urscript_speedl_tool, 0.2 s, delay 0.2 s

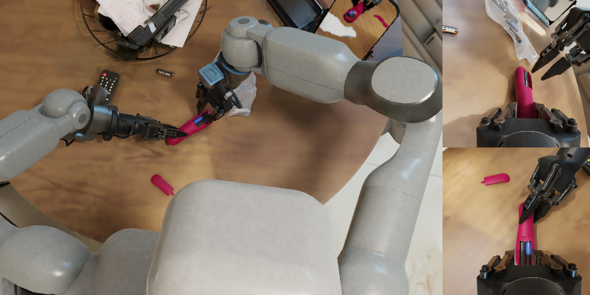R -41 1289 397, -28 94 -21, -63 -1 77, 31. L -98 1317 367, 85 52 1, 46 -73 -50, 30. Camera 1345, 0 97 24, 100 0 0

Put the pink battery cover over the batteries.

speedl(in_tool([0.065, -0.062, -0.018, -0.07, -0.16, -0.71]), a=5) # right
rq_move(155) # right
speedl(in_tool([0.000, 0.000, 0.000, 0.00, 0.00, 0.00]), a=5) # left
rq_move(254) # left
